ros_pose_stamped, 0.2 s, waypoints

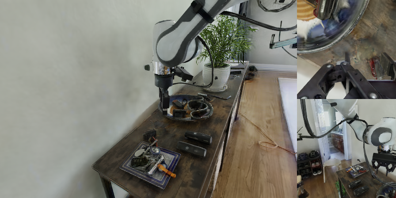R 668 -86 98, 2 4 -100, -60 80 2, 54. Camera 371 422 437, 54 -73 -43, -82 -56 -8
pose: {position: {x: 0.6676, y: -0.0856, z: 0.0982}, orientation: {x: -0.319, y: 0.948, z: 0.016, w: 0.017}}
gripper: {position: 0.0539}

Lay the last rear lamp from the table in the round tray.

pose: {position: {x: 0.6789, y: -0.0538, z: 0.0940}, orientation: {x: -0.365, y: 0.931, z: 0.011, w: 0.022}}
